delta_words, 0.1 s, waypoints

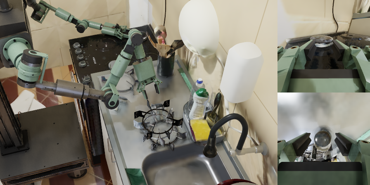R 68 1360 1230, 27 89 -36, 89 -9 45, 59. L -60 1548 1969, 96 9 -26, -27 0 -96, 41. Camera 1430, 0 74 68, 100 0 0

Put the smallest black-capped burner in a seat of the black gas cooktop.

R right 20 down 10 near 30 tipnear 6 tipleft 2 open 16 L down 3 tipaway 0 close 1
